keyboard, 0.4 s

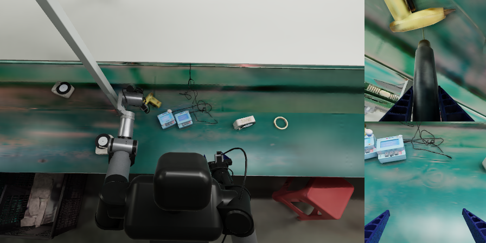R 197 1131 199, -12 57 81, 99 2 14, 103. L -297 1129 597, -11 86 50, -79 23 -57, 35. Camera 1282, 1 94 34, 100 -1 0

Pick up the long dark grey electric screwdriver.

L> a2 r1 s12 k3 q1 l3 x35
